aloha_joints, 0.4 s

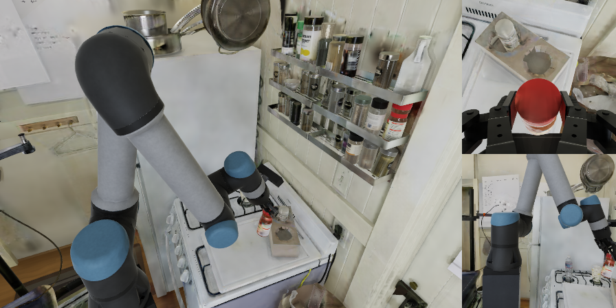R joints -201 -75 141 -181 -78 -21, 503 -1 348, 47 3 -88, 4 -100 -1, 41. Camera 41 -473 999, 46 70 -54, 84 -55 0
[-3.515, -1.318, 2.453, -3.165, -1.369, -0.368, 0.48]

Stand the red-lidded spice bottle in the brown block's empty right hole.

[-3.513, -1.206, 2.485, -3.306, -1.380, -0.363, 0.01]
